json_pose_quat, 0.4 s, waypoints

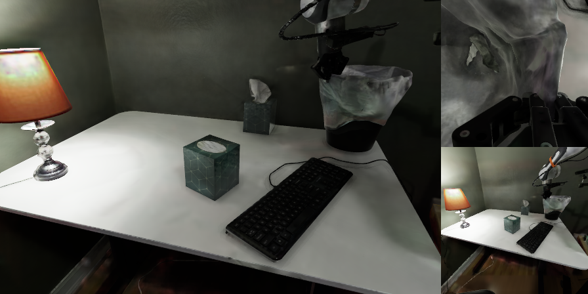R 429 -492 237, -15 -14 -98, 69 69 -20, 7. Camera 317 500 451, 43 -79 -43, -88 -47 0
{"arm": {"position": [0.429, -0.492, 0.237], "rotation": [0.046, -0.381, -0.919, 0.093], "gripper": 0.007}}

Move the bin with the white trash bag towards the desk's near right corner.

{"arm": {"position": [0.430, -0.493, 0.236], "rotation": [0.042, -0.381, -0.919, 0.096], "gripper": 0.051}}
